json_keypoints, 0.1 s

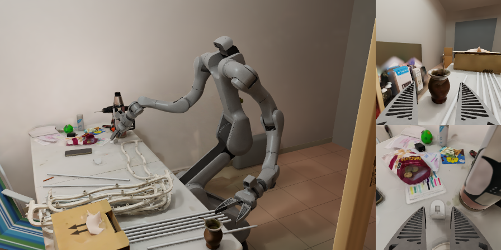R 408 -593 46, 39 -51 -76, -79 -61 0, 62. L 65 587 101, 86 49 -14, 49 -87 0, 98. Base. Camera 578 1659 941, -28 -90 -34, -95 30 0
{"right": {"points": [360.7, -532.2, 138.1, 440.5, -568.1, 46.3, 375.7, -618.6, 46.5]}, "left": {"points": [-38.8, 528.5, 118.1, 93.7, 535.1, 100.9, 35.6, 638.3, 101.1]}, "base": [0.0, 0.0, 0.000]}

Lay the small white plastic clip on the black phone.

{"right": {"points": [360.3, -533.1, 119.7, 440.1, -569.0, 27.9, 375.4, -619.5, 28.0]}, "left": {"points": [-38.9, 528.6, 118.0, 93.9, 534.7, 100.8, 35.3, 638.9, 101.0]}}
